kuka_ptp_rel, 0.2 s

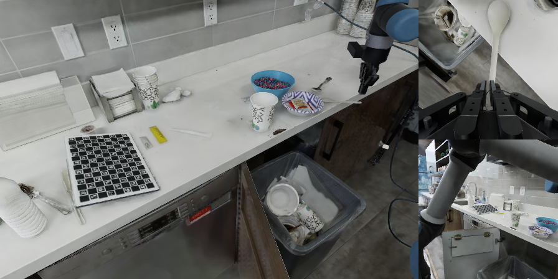R joints -223 -60 80 -109 -92 -90, 577 -371 69, -4 -1 -100, 73 -68 -2, 7. Camera 179 514 524, 67 -38 -64, -52 -85 -5

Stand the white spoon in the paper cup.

PTP_REL {A1 0.12, A2 0.16, A3 -0.38, A4 0.53, A5 -0.18, A6 0.11}
GRIP(4.7)
